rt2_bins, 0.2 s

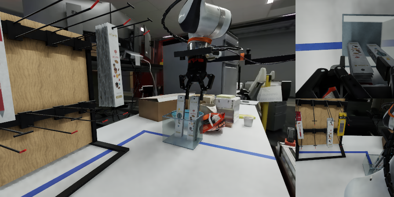R 363 -214 183, 1 19 -98, 100 -6 0, 53. Camera 191 398 267, 54 -83 -13, -84 -54 -2

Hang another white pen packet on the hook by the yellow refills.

0 128 128 128 128 128 128 99
